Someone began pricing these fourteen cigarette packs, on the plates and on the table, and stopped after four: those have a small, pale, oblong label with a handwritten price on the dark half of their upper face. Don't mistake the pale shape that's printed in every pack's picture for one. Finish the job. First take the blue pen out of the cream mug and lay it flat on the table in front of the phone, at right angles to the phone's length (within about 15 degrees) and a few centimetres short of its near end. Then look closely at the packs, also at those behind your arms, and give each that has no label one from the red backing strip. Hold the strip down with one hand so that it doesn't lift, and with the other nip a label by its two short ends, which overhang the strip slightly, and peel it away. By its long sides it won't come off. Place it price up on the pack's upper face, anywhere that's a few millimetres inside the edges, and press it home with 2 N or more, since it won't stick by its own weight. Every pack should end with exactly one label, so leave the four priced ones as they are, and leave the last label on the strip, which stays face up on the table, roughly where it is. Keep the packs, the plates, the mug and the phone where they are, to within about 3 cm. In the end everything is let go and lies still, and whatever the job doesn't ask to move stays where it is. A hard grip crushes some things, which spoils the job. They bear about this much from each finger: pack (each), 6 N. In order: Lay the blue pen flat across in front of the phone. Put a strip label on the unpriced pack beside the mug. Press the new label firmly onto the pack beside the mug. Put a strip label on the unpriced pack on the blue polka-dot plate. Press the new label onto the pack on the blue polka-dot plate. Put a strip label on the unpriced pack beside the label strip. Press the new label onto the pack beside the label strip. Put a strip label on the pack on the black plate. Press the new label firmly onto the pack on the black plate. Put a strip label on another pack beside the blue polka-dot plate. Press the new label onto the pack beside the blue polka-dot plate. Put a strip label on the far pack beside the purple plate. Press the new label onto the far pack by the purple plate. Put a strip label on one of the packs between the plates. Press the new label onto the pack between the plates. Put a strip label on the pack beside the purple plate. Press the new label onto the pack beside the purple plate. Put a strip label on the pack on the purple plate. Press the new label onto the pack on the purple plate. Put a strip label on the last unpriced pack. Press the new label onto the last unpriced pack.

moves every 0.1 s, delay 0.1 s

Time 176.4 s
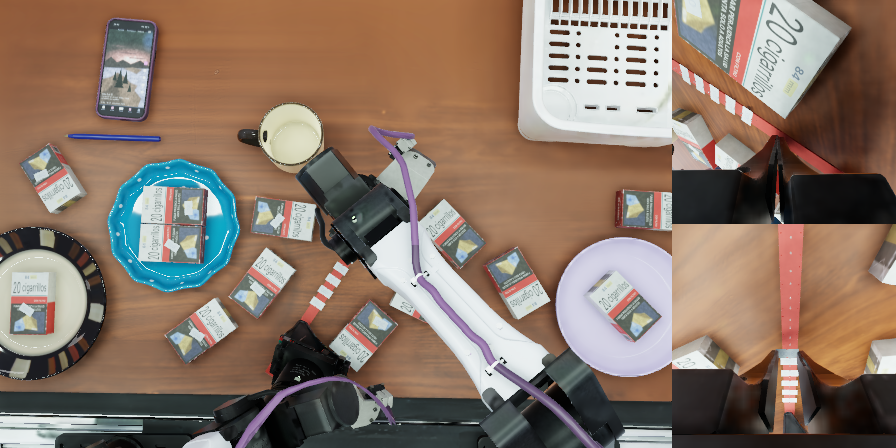C586 R502701261507598517583504444019 L483708227529585543475550417000

R499492501 L499502499
R501503498 L499502499
R501507497 L499502499
R501508497 L499502499
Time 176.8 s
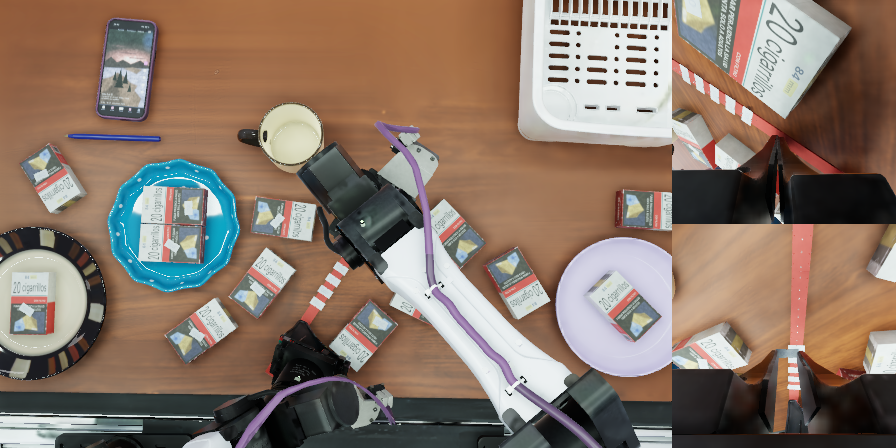C586 R502698262505598520583507445019 L483708227529585543475550417000

R500507498 L499502499
R500507498 L499502499
R500507498 L499502499
R500507498 L498502499
R500507498 L499502499
R500507498 L499502499
R500506498 L498502499
R500504499 L499502499
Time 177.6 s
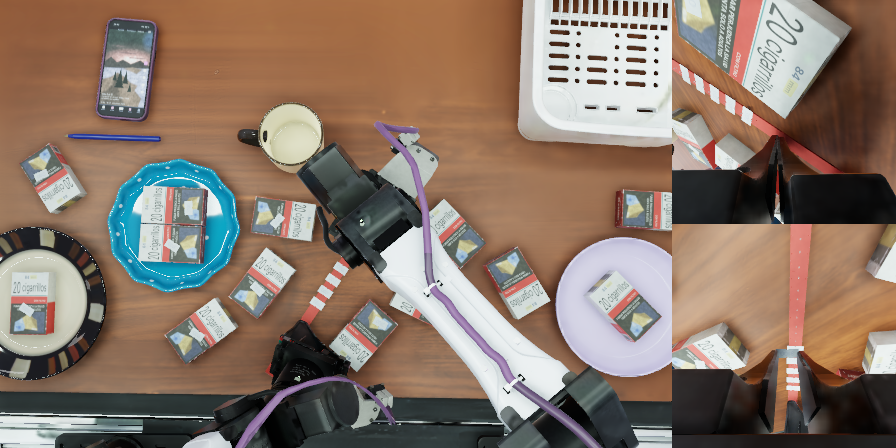C586 R502699262506598519583506445019 L483708227529585543475550417000

R500502499 L499502499
L499502499
L499502499
R503493499500496500490 L499502499
R506485500500493500490 L499502499
R513480501499485499490 L499502499
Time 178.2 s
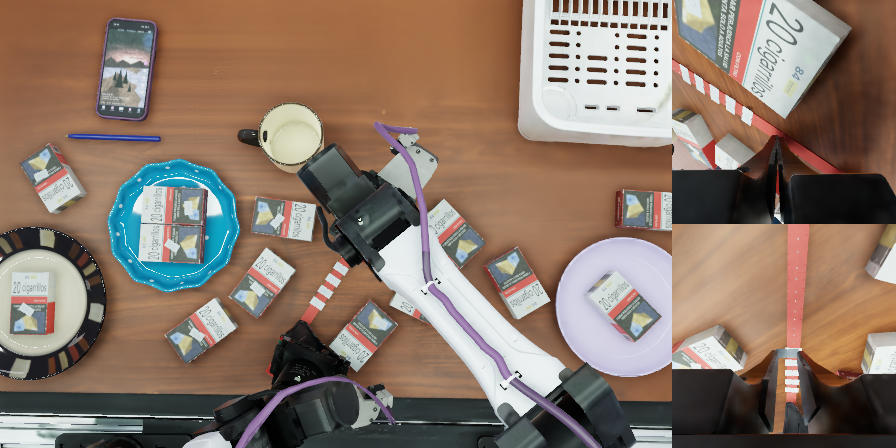C586 R503699262506598518584505446019 L483708227529585543475550417000

R519475501499478498490 L499502499
R523474502499473498490 L499502499
R523472503501470499490 L499502499
R522471503502468500490 L499502499
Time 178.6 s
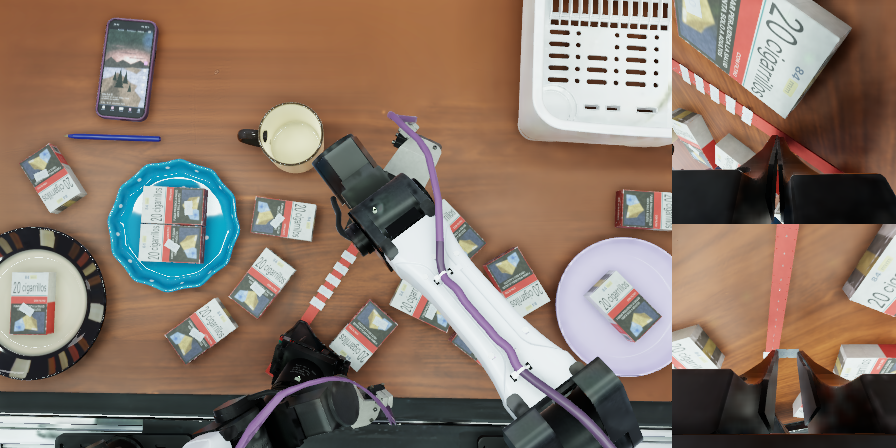C586 R510699262507599514593499463019 L483708227529585543475550417000

R523472503502467501490 L499502499
R525476502501467500490 L499502499
R526480501501467500490 L499502499
R526483501501467499490 L499502499
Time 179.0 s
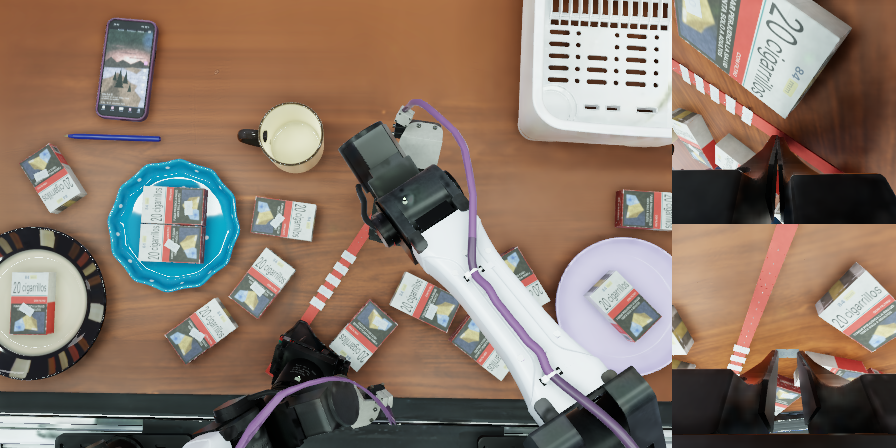C586 R517696263504599513599497490019 L483708227529585543475550417000

R526483501501467500490 L499502499
R525481505502467500490 L499502499
R526481506503467501490 L499502499
R527482506503466501490 L499502499
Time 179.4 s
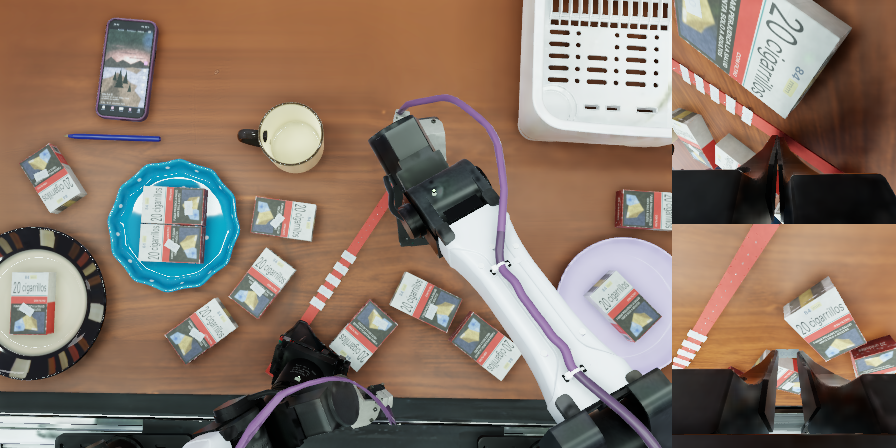C586 R527696263503599510598495518019 L483708227529585543475550417000

R528483505503466501490 L499502499
R528483506503466501490 L498502499
R529484507503466501490 L499502499
R530484508503466501490 L499502499
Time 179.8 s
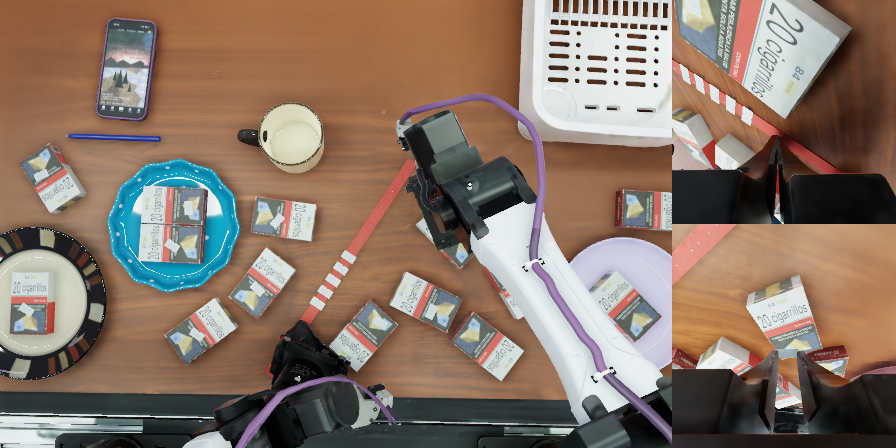C586 R537695263502600508589495545019 L483708227529585543475550417000

R531484508503466501490 L498502499
R533484508503466501490 L499502499
R535484507503466501490 L499502499
R537485507503466500490 L499502499
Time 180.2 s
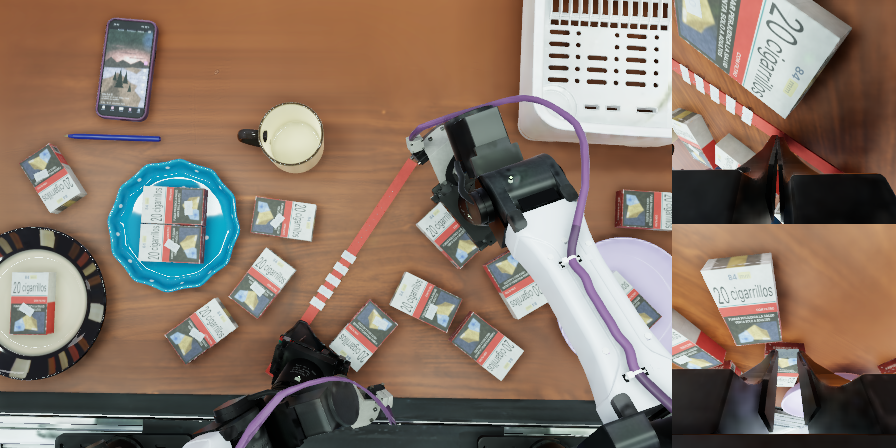C586 R548695264501600505573495568019 L483708227529585543475550417000

R539485507502466500490 L499502499
R540486508502467500490 L498502499
R540486507502467500490 L499502499
R541486505502469500490 L499502499
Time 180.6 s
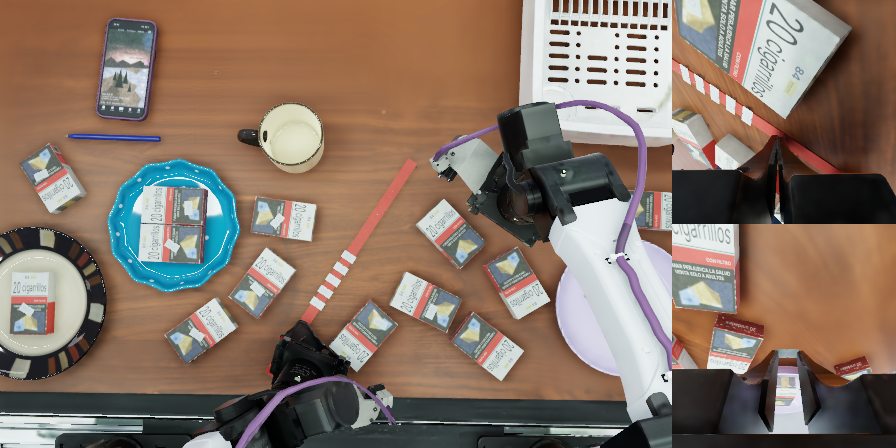C586 R562695266502600504552496585019 L483708227529585543475550417000

R541486504502470501490 L499502499
R540485505502472501490 L499502499
R540486504501474501490 L499502499
R540487504501476500490 L499502499
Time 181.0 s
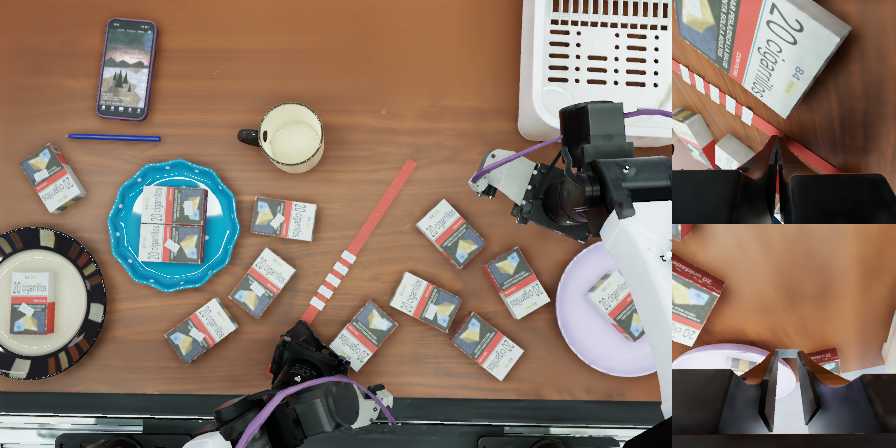C586 R577695267502600503532497595019 L483708227529585543475550417000

R539487503501478501490 L499502499
R539487504502480501490 L499502499
R539487506502482501490 L499502499
R539489508502484501490 L499502499
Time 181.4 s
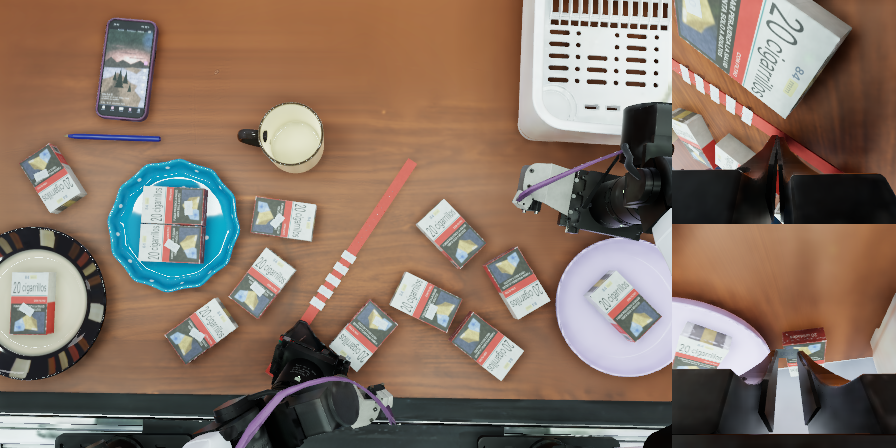C586 R592694267502600502517498598019 L483708227529585543475550417000

R537491510502486501490 L499502499
R525494509502489501490 L499502499
R519501507501491502490 L499502499
R514504507501492502490 L498502499
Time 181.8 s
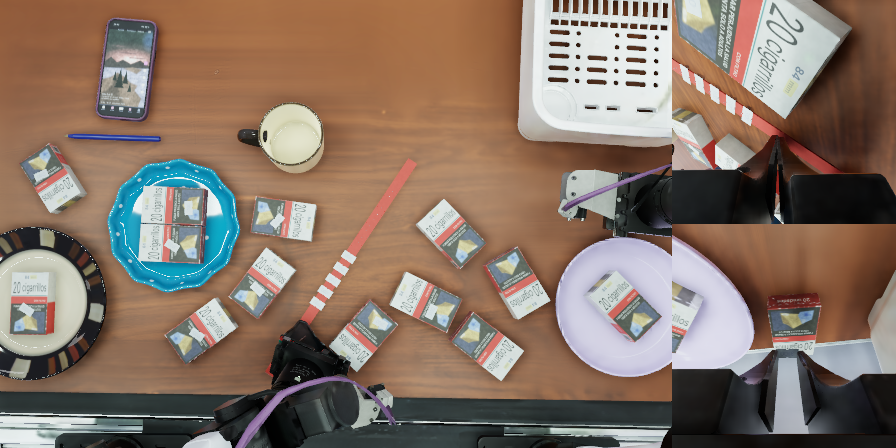C586 R603694268503600503509497600019 L483708227529585543475550417000

R510503507501494502490 L499502499
R509504508502496502490 L499502499
R506504510503497502490 L498502499
R503506511503497502490 L499502499
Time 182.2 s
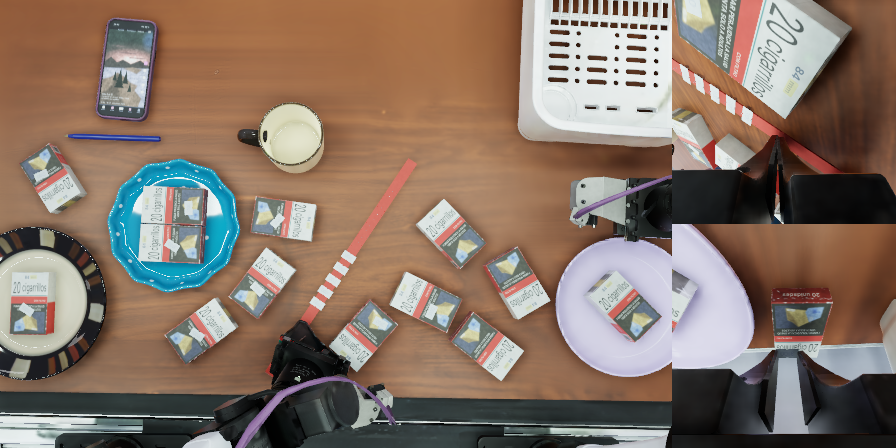C586 R606697267502600500506499600019 L483708227529585543475550417000

R501507509503498502490 L498502499
R499505508503498502490 L499502499
R497505506502498502490 L498502499
R496507503 L499502499
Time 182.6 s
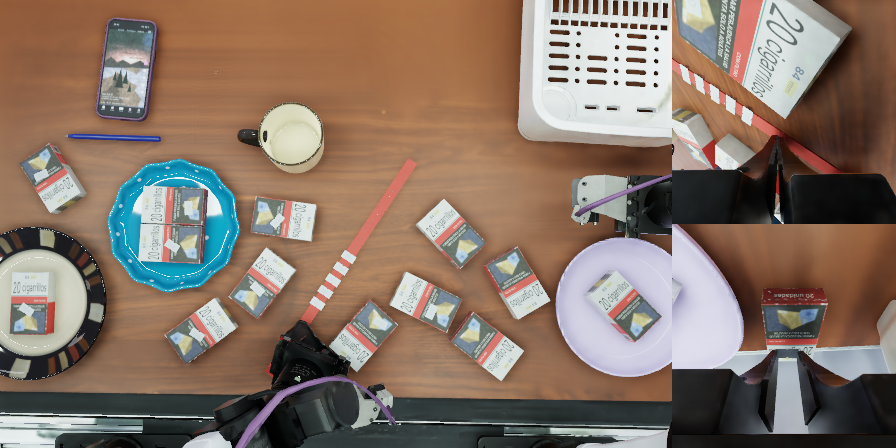C586 R607698269502600502505498600019 L483708227529585543475550417000

R496507501500499503490 L499502499
R495508500499499503490 L499502499
R496507500499499503490 L498502499
R495506500499499503490 L499502499
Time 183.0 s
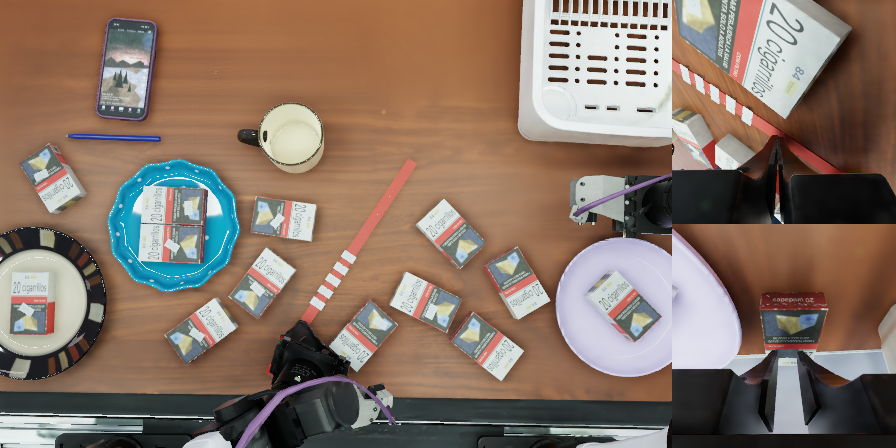C586 R607701269502600501505499600019 L483708227529585543475550417000

R495505500499499503490 L498502499
R495504500499499503490 L498502499
R496503501 L498502499
R496501501 L498502499
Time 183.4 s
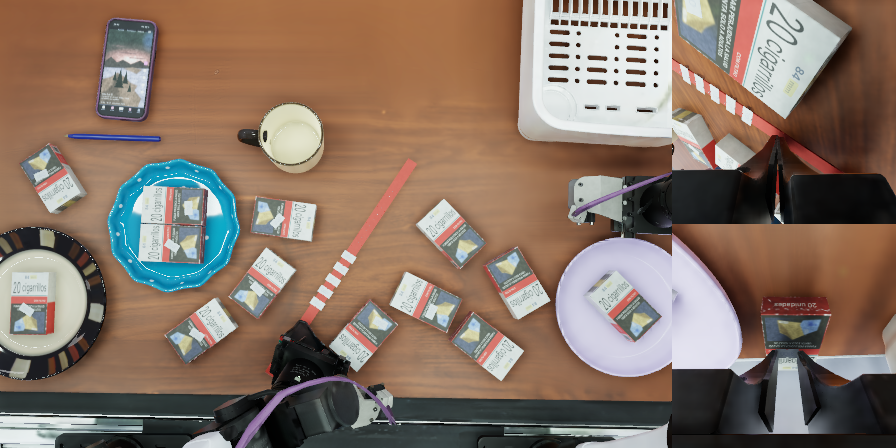C586 R607702269502600500505500600019 L483708227529585543475550417000

R496500501 L498502499
R496499502 L499502499
R496499502 L498502499
R496499502 L498502499
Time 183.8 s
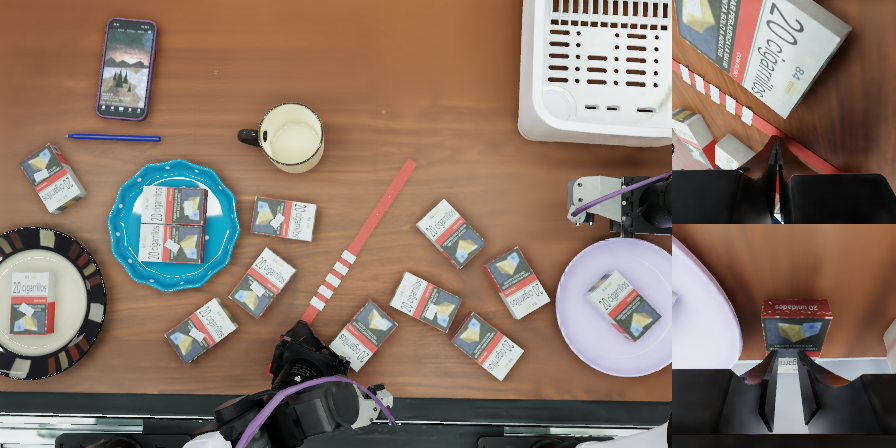C586 R607702269501600500505500600019 L483708227529585543475550417000

R497499502 L498502499
R498499502 L498502499
R500498502 L499502499
R500498502 L498502499
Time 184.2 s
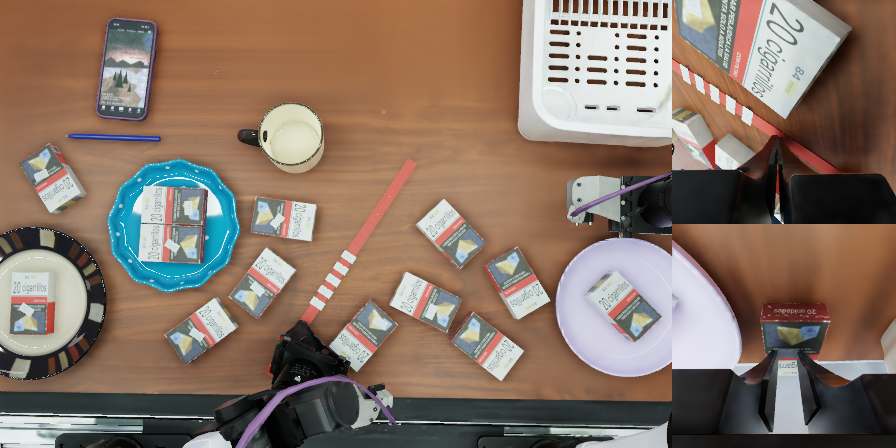C586 R606702269499600500504500600019 L483708227529585543475550417000

R501498502 L498502499
L498502499
L499502499
L498502499
